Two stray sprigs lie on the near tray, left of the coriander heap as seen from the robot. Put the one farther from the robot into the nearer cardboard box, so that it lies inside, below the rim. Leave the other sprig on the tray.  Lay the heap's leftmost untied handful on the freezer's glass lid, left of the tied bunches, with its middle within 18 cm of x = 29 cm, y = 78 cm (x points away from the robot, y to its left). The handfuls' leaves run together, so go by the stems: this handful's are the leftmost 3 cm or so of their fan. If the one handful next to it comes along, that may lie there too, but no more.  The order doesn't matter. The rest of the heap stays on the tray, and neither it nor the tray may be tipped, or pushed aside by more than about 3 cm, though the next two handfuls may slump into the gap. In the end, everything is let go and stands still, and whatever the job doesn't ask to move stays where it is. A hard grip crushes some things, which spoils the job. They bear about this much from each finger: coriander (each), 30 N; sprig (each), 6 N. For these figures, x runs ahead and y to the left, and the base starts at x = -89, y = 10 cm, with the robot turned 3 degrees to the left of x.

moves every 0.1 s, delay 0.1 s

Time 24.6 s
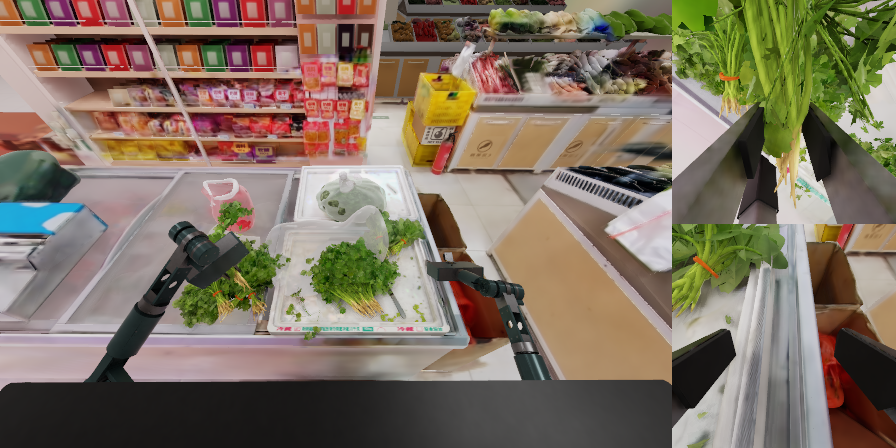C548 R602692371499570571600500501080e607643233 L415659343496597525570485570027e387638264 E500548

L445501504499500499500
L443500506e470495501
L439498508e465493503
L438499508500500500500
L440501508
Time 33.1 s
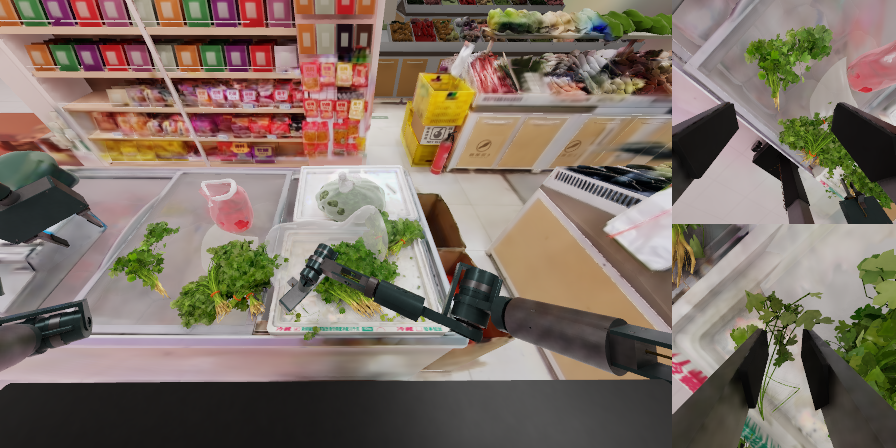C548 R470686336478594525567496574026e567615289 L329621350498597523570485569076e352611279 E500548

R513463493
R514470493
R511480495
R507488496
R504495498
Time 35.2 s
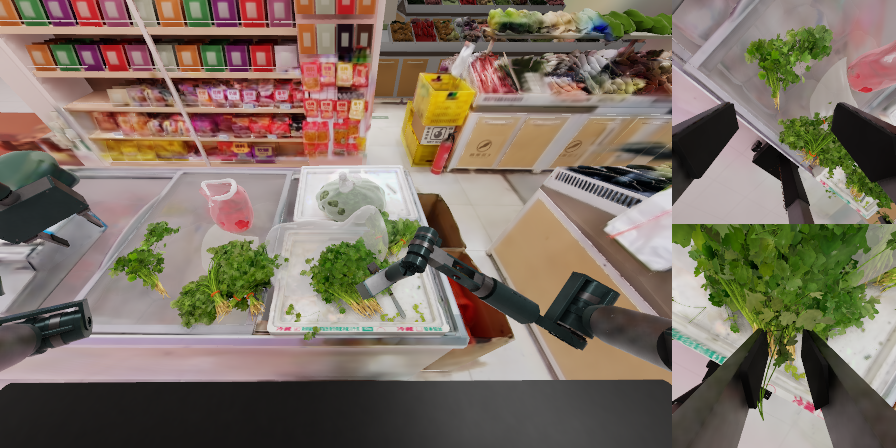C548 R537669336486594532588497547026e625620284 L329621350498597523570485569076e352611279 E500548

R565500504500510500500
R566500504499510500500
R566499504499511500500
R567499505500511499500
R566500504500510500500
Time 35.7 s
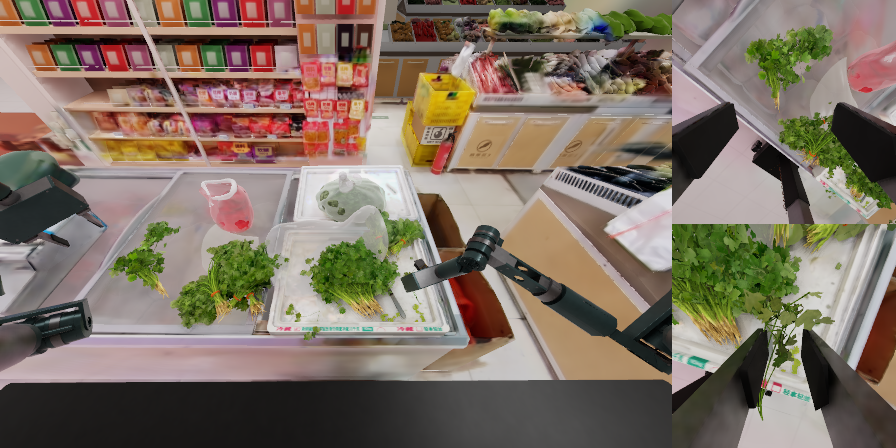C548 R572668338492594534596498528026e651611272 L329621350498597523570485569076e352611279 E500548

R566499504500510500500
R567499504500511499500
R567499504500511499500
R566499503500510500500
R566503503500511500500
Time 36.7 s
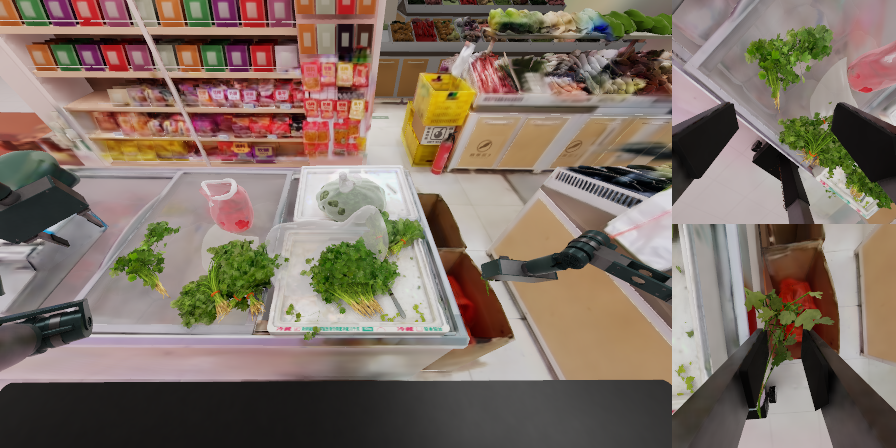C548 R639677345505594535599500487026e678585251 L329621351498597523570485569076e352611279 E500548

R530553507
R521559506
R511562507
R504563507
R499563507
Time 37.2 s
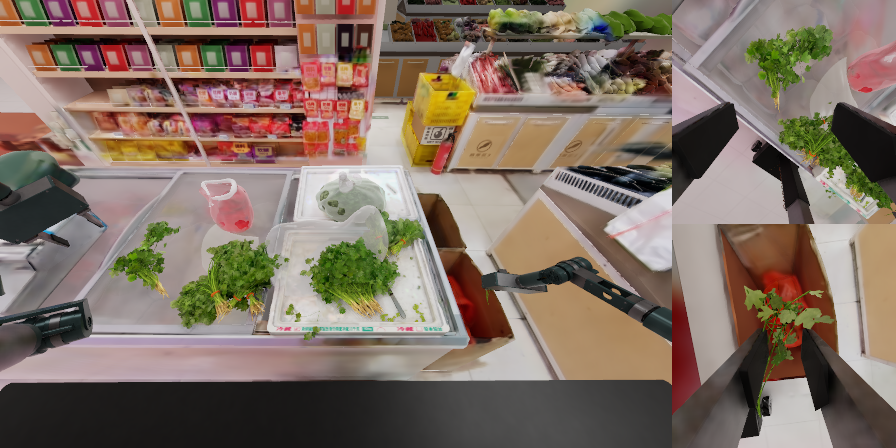C548 R650708350505594534599500485025e670600253 L329621351498597523570485569076e352611279 E500548

R499563507
R499564507
R498562508
R497557507
R498551507e449529525
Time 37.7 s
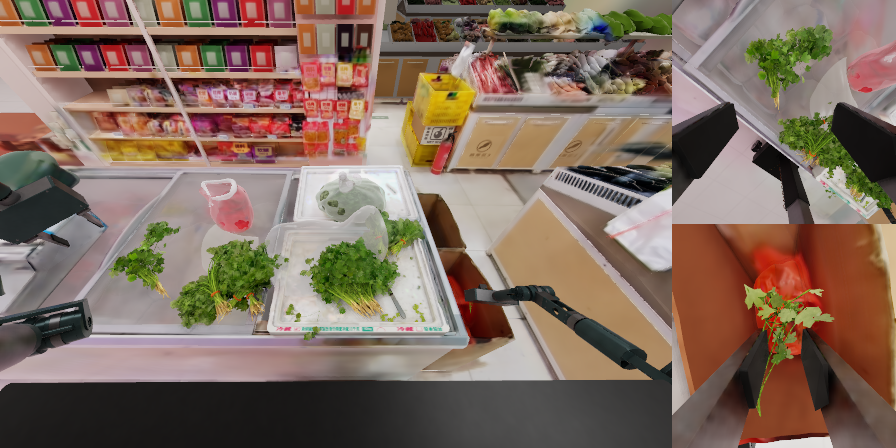C548 R651743352505594534599499486025e651619260 L329621351498597523570485569076e352611279 E500548

R498536505e459520521
R495522503
R498512503
R498508501
R500504501
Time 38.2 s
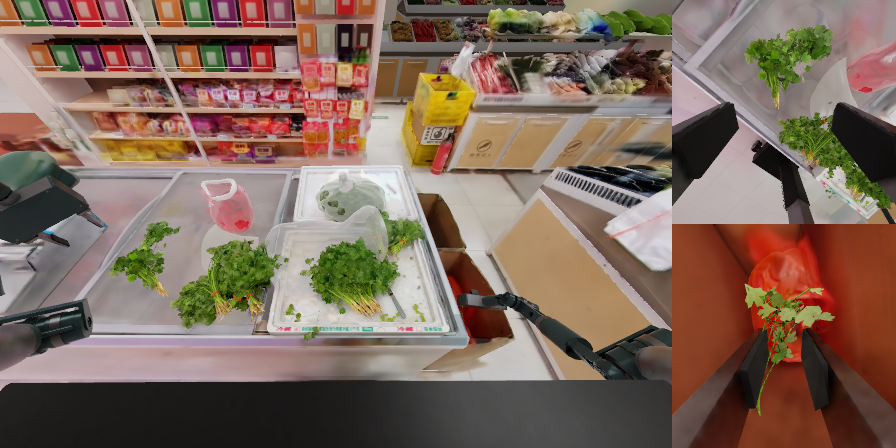C548 R650754354505594534599500485025e636626269 L329621351498597523570485569076e352612279 E500548

hold
hold
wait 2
R500507500e500507500 L500507500e500506501
R500514500e500514500 L500514500e500513501
R500517500e500518500 L500517500e499516501
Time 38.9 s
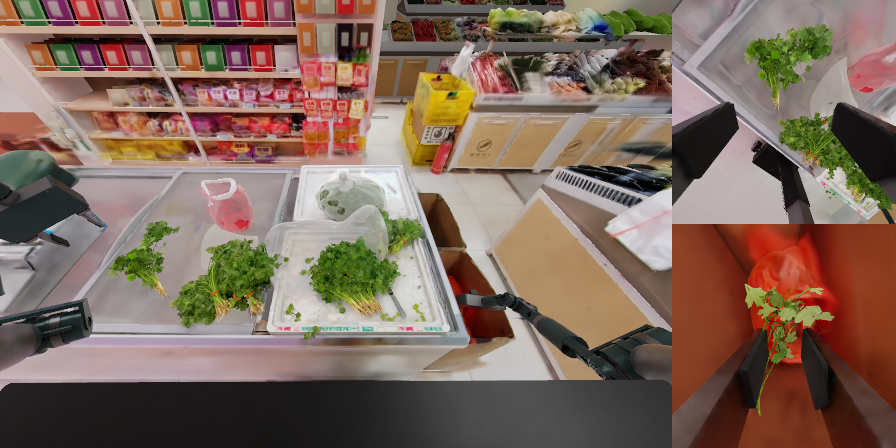C548 R650755354505594534599500485025e634626270 L329621351498597523570485569076e353611279 E500548

R500517500e500518500 L500517500e499517501
R499518500e500517500 L500517500e500517501
R500518499e500517500 L500518500e500517501
R498516499e509520495 L501517500e498518502
R500518500e508521495 L500518500e498519502
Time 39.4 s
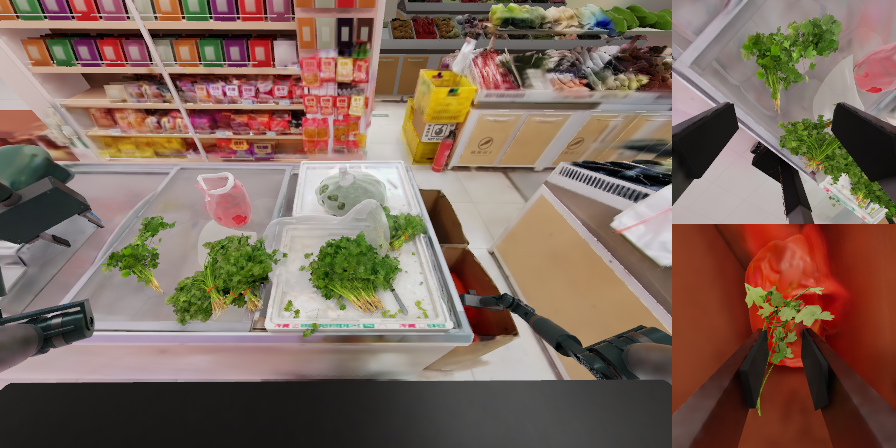C548 R649754356505594535599501484025e633626271 L329622351498597523570485569076e353611279 E500548

R501518500e503519499 L500518500e499518501
R501518500e501518500 L500517500e499517501
R500518500e500517500 L500517500e499516501
R499517500e499517500 L500517500e500516501
R497517499e508519495 L500517500e498517502
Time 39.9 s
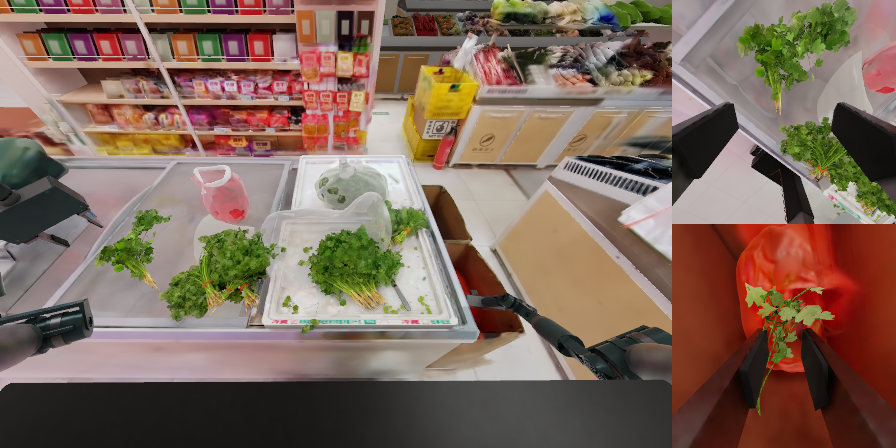C548 R649756355504594534599501484025e633627271 L329621351498597524570485569076e353612279 E500548

R499518500e506520496 L500518500e498519502
R501518499e502519499 L500518500e500518501
R498516500e509520495 L500517500e498518503
R500518500e508521495 L500518500e498519502
R502518500e503519499 L500517500e499518501
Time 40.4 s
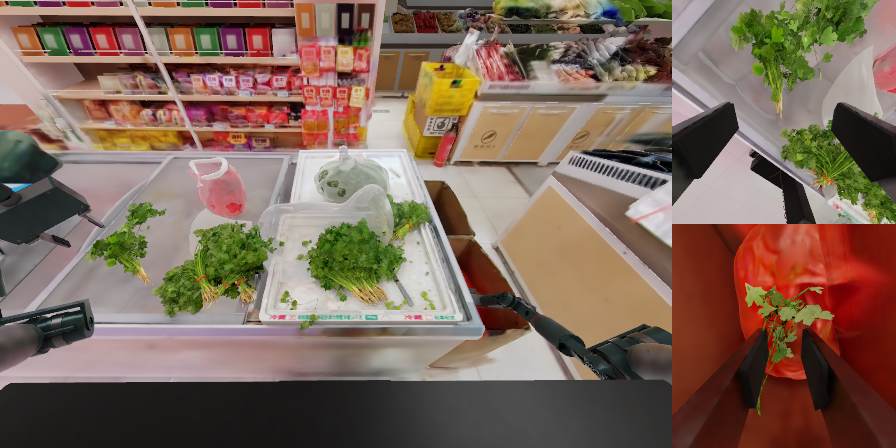C548 R650754356505594534599501485025e633626270 L329622350498597523570485570076e353611279 E500548

R501518499e501518500 L500517500e499516501
R500517500e500517500 L500517500e499516501
R500517500e500517500 L500518500e500517501
R498517500e508519496 L500517500e498518502
R498518500e507521496 L500518500e498519502
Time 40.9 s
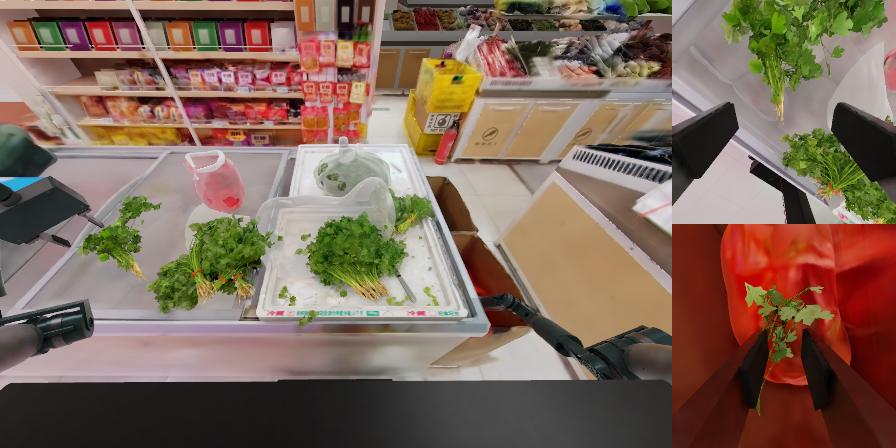C548 R649755355504594534599501485025e633626271 L329622351498597523570485569076e353611279 E500548

R501518499e503519498 L500518500e499518502
R500518500e501518500 L500517500e499517501
R500512500e500512500 L500511500e499510501
R500505500e500505500 L500505500e500504501
R500502500e501503499 L500503500e500502501
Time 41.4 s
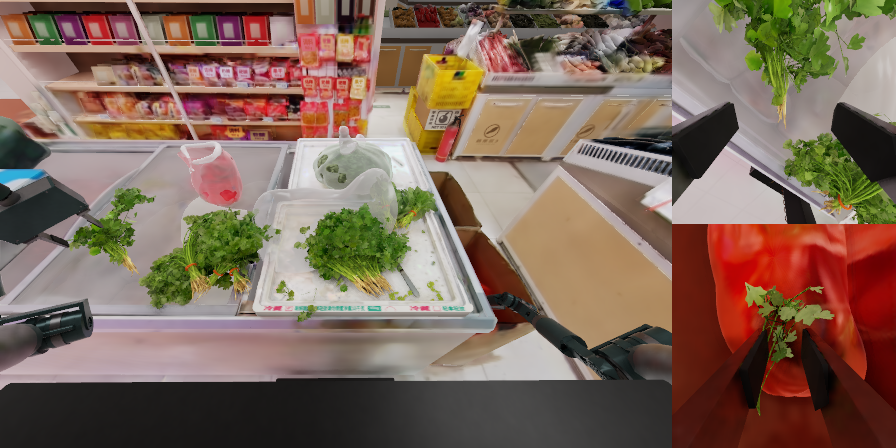C548 R650755355505594534599500485025e634626270 L329621350498597523570485570076e353612279 E500548

R500503500e502504499 L500503500e499502501
R499503500e503504498 L500503500e499503502
R499503499e505505497 L500503500e499503502
R500502500e507505496 L500502500e498503502
R500503500e508506496 L500502500e498504503
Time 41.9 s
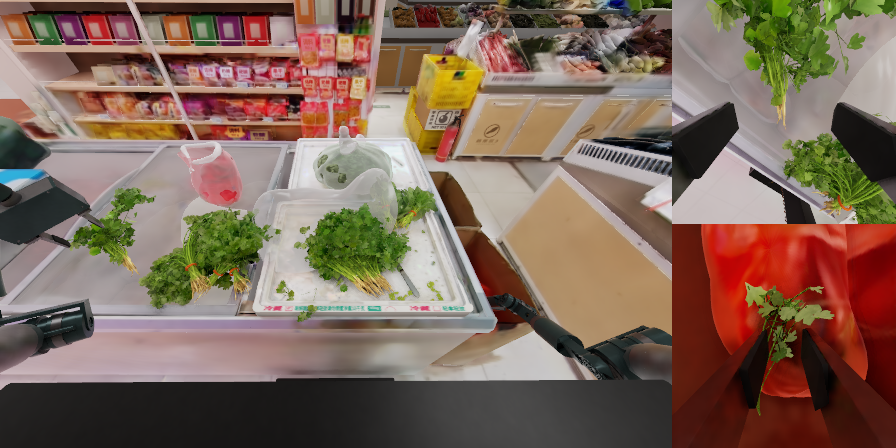C548 R650756354505594533599500485025e633627271 L329622351498597523570485569076e353612279 E500548

R499503501e510506495 L500503500e497505503
R500504500e503505498 L500505500e499504500
R500503500e502503499 L500503500e499502501
R500503499e503504498 L500502500e499503501
R500502500e505505497 L500502500e499503502
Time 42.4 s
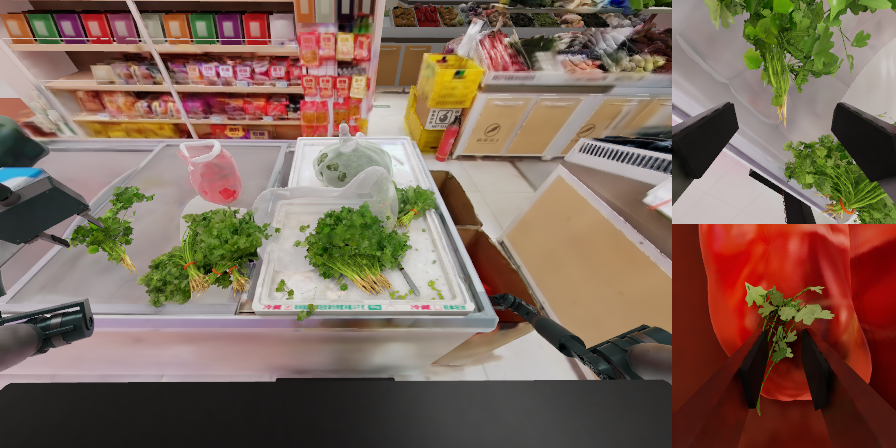C548 R650756354505594533599500485025e634627270 L329622350498597523570485570076e353612279 E500548

R500502500e506505496 L500503500e498504502
R499503500e508506496 L500503500e498504502
R500503500e509506495 L500503500e498505503
R501503499e503504499 L500504499e499503501
Re501501499 Le499500501
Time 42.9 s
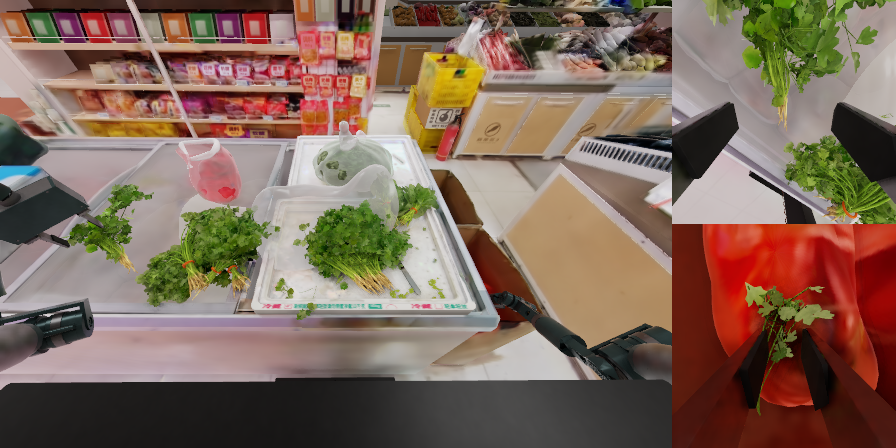C548 R649754356505594534599501485025e634626270 L329622350498597523570485570076e353612279 E500548

Re501501500 Le499500501
Re501501500 Le499500501
Re501501500 Le499500501
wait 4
R501500500500500500524
R500501500500499500524
R500500500500500500505
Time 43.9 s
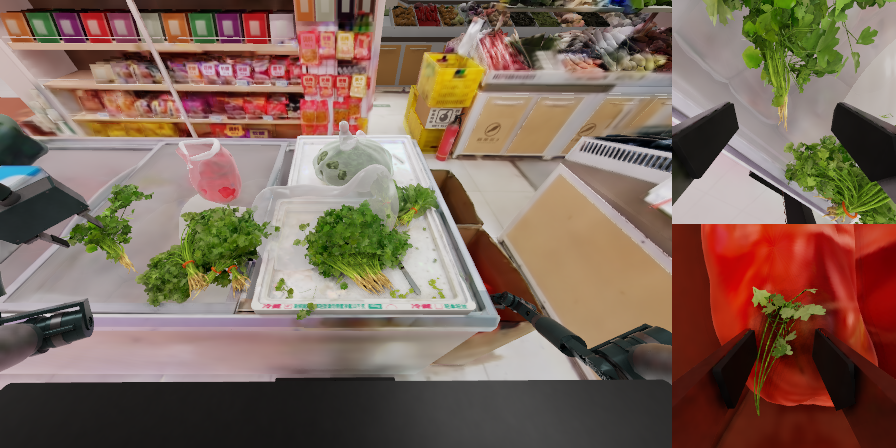C548 R650755355504594534599500486049e634626270 L329622350498597523570485570076e353612279 E500548

hold
hold
hold
hold
hold
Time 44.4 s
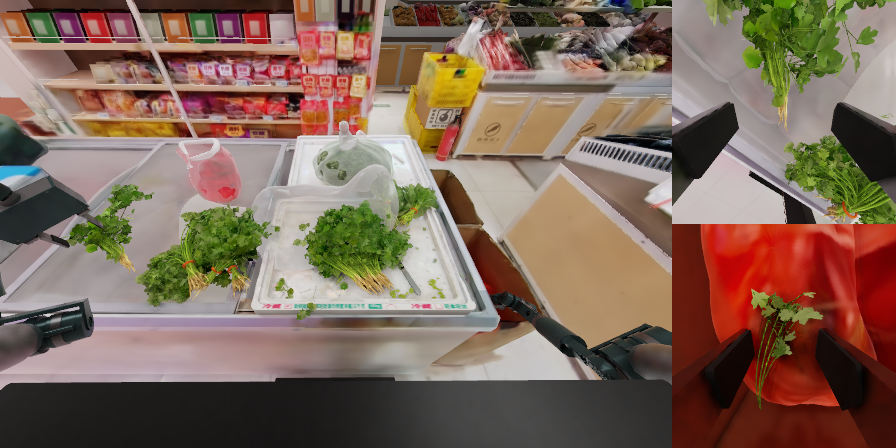C548 R649754356505594534599501485049e637625268 L329622350498597523570485570076e353612279 E500548

R500492500
R500483499
R502469498500499500507
R502459497500499500507
R504454496500499499507
R503451496500499499506
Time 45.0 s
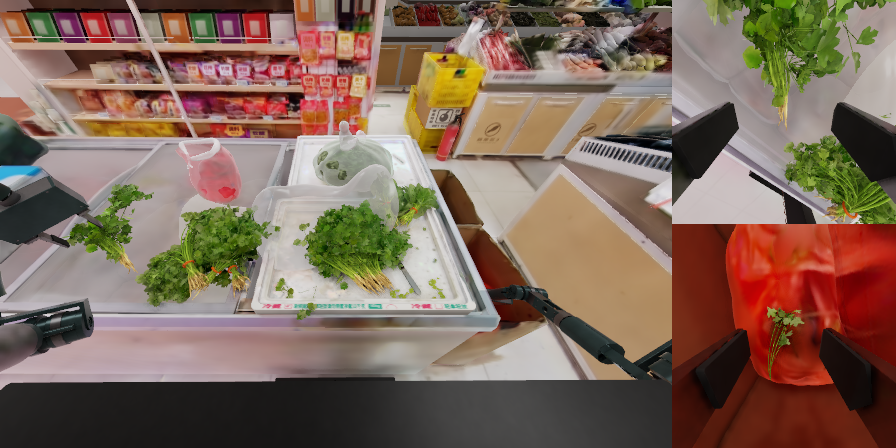C548 R649736355504594534599501484060e652618260 L329622350498597523570485570076e353612279 E500548

R504450497500499499507
R503451496500500500506
R502449496501500500506e526476485
R503448495501499499505e524474486
R502446495
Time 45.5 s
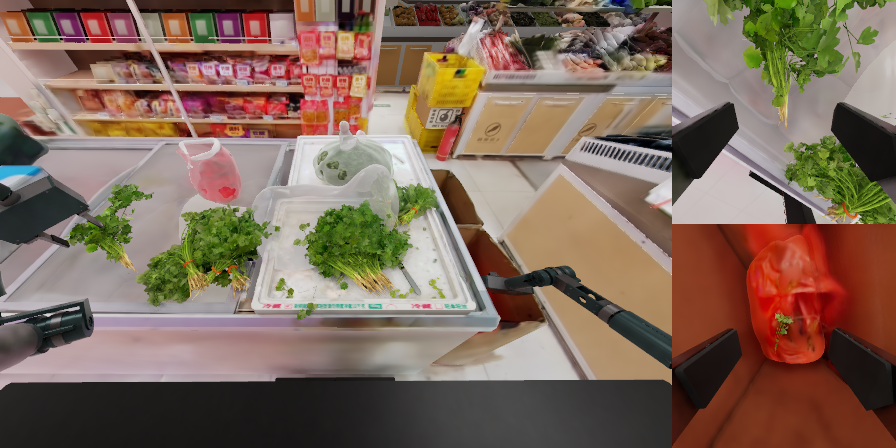C548 R650709352504594534599501486071e668604253 L329622350498597523570485570076e353612279 E500548

R502445494
R503445494500500499506
R503446494500500499506
R502455495
R502464496
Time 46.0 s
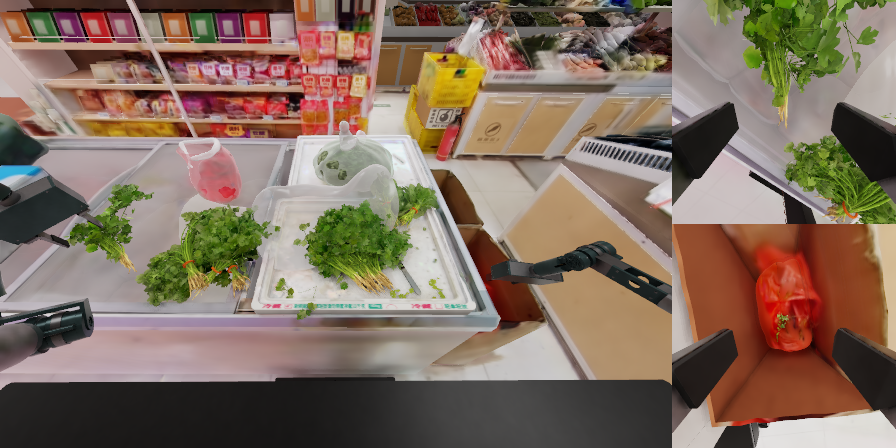C548 R650681348505594534599500486077e678587249 L329622350498597523570485570076e353612279 E500548

R501478498
R502488499
R501495499
hold
hold
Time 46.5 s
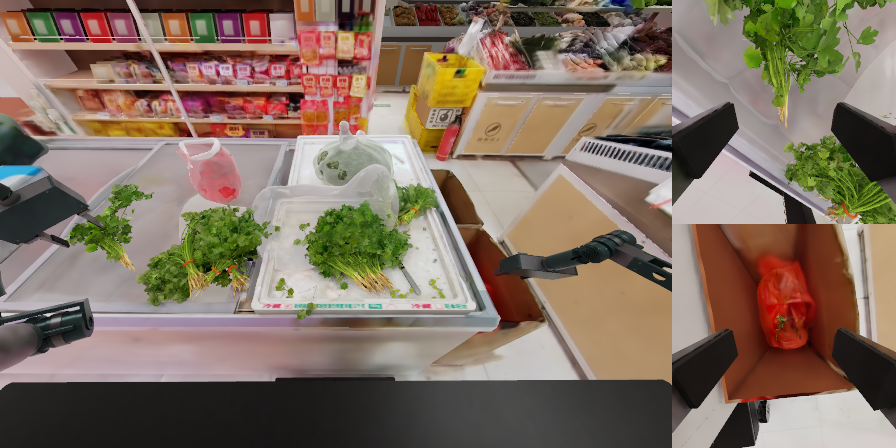C548 R651675347505594534599500486077e681580249 L329622350498597523570485570076e353612279 E500548

hold
hold
hold
hold
hold
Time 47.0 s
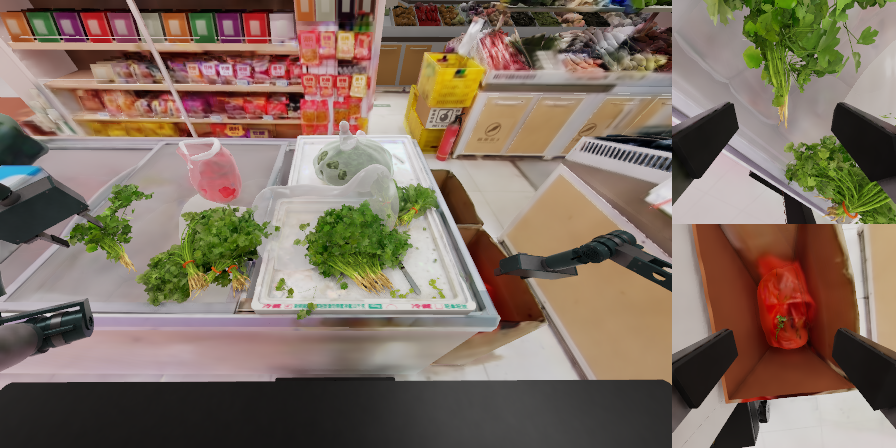C548 R651675347505594534599500486077e681580249 L329622350498597523570485570076e353612279 E500548

hold
hold
hold
hold
hold
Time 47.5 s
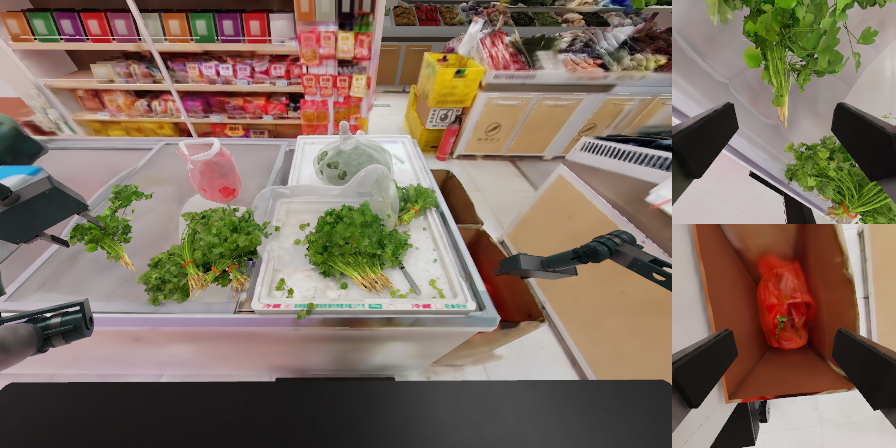C548 R651675347505594534599500486077e681580249 L329622350498597523570485570076e353612279 E500548

hold
hold
hold
hold
hold
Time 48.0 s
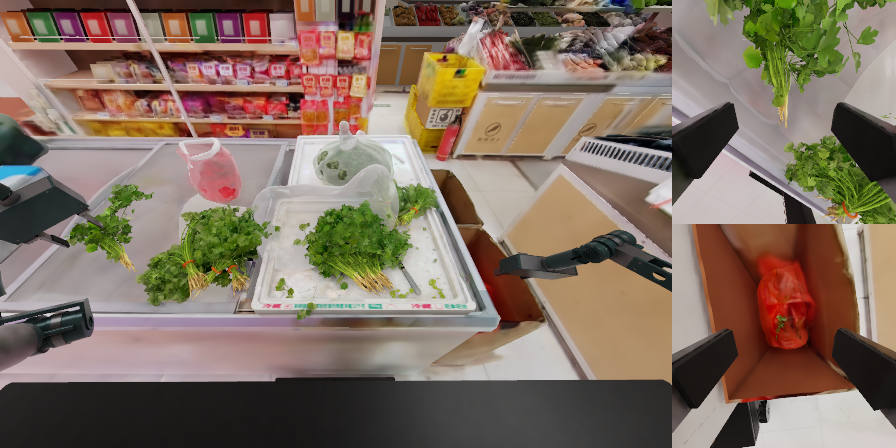C548 R651675347505594534599500486077e681580249 L329622350498597523570485570076e353612279 E500548

done
